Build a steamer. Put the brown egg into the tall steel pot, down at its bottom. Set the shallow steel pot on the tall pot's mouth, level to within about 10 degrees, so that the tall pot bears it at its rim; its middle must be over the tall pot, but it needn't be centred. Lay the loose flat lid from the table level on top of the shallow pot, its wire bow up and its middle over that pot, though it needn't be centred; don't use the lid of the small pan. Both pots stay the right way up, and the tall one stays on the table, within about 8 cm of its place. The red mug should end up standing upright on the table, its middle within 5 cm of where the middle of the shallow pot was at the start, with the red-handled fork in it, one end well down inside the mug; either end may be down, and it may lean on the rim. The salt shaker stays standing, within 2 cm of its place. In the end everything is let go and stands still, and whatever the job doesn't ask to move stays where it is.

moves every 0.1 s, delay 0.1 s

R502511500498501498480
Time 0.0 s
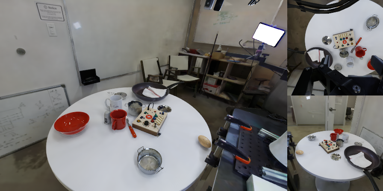C528 R555485373493598516433508426088e656428291

R504523499497501497480
R508545498493503494483
R511562498491504492493
R512577499489506491500
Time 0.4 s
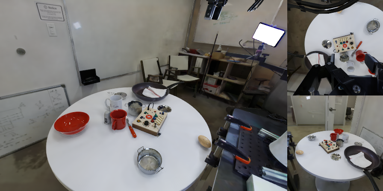C528 R557493372498599512433508426067e655427292

R512584500487507490500
R513588500486508490500
R512588500486508490500
R512588500486508491500
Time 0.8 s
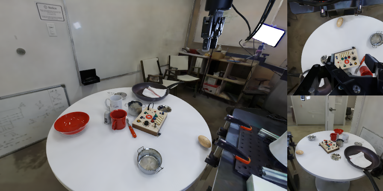C528 R561514371509600501431507428068e649424298

R511588499486508491500
R511588499486509490500
R511588499485509490500
R511589500485509490500
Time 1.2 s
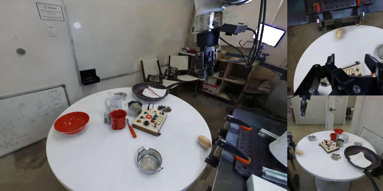C528 R566543370520597485427505432068e633420312

R511589500485509490500
R510590501485508490500
R509589503484508491500
R507589504484507491500
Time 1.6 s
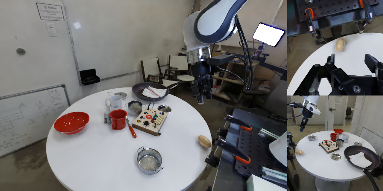C528 R572569367529591469422504438068e613423331

R507590506483507492500
R505582506485506493500
R504574506487506494500
R501557506490504496500
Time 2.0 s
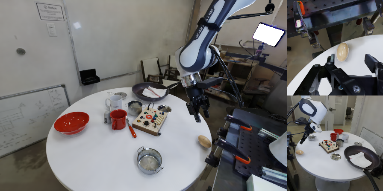C528 R576593366535582454418502443068e595436350

R498542506492503498500
R495523507495502500500
R494510506497502501500
R494501505
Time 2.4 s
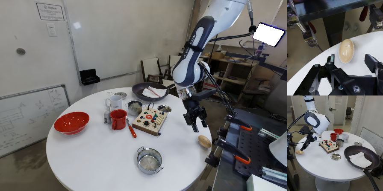C528 R578607367537577447417502445068e587448361

R495497503
R496496502
R497496501
R498496500
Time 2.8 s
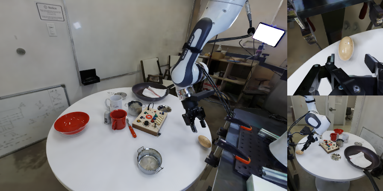C528 R577608368536577447416502445068e586449362

R499496500
R500497500
R500498499
R500498499
